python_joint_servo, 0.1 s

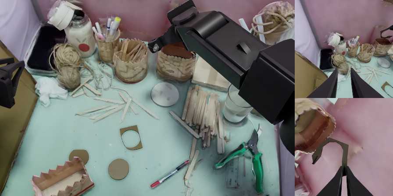R joints -73 12 85 -55 22 39 21, 689 -43 202, 77 14 -62, 44 59 68, 7. L joints 8 -12 20 117 28 -20 -62, 440 293 272, 92 -17 -35, -18 -98 0, 22. Camera 105 -44 812, 49 8 -87, 17 -99 0
right.servo_j([-1.283, 0.202, 1.486, -0.964, 0.388, 0.676, 0.369])
right.gripper.move(0.007)
left.servo_j([0.132, -0.205, 0.356, 2.050, 0.484, -0.356, -1.083])
left.gripper.move(0.022)

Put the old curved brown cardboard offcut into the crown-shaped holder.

right.servo_j([-1.226, 0.176, 1.509, -0.904, 0.412, 0.628, 0.347])
right.gripper.move(0.000)
left.gripper.move(0.024)
